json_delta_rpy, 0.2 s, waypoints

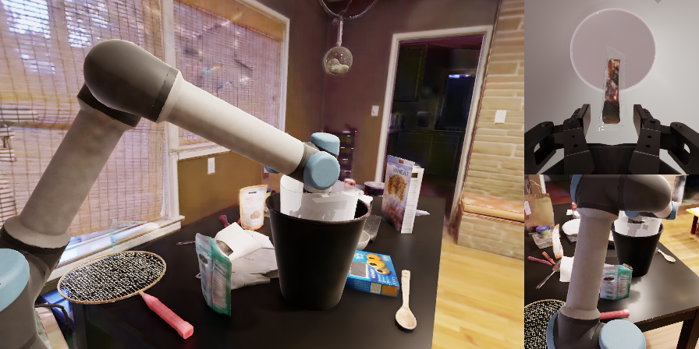R 682 -132 157, 7 16 -98, -90 43 0, 46. Camera 8 -598 523, 70 68 -22, 71 -71 3

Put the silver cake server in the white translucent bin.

{"arm": {"position": {"x": -2.1, "y": -2.6, "z": 95.1}, "rotation": {"roll": 0.0, "pitch": -0.1, "yaw": 0.0}}}
